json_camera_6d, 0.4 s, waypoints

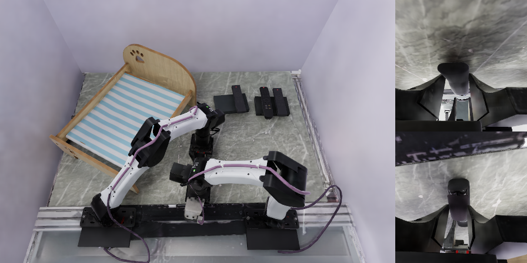R 6 209 930, -3 49 87, -99 -12 4, 32. L 9 126 1015, -5 69 72, 99 11 -5, 42. Camera 958, 2 -50 -86
{"right": {"position": [0.006, 0.209, 0.930], "rotation": [-0.122, 0.862, -0.491, -0.992, -0.120, 0.036], "gripper": 0.032}, "left": {"position": [0.009, 0.126, 1.015], "rotation": [0.113, -0.712, 0.693, 0.992, 0.114, -0.046], "gripper": 0.042}}

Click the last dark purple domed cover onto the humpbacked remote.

{"right": {"position": [0.007, 0.213, 0.933], "rotation": [-0.122, 0.860, -0.495, -0.992, -0.116, 0.042], "gripper": 0.000}, "left": {"position": [0.009, 0.126, 1.015], "rotation": [0.113, -0.712, 0.693, 0.992, 0.114, -0.046], "gripper": 0.000}}
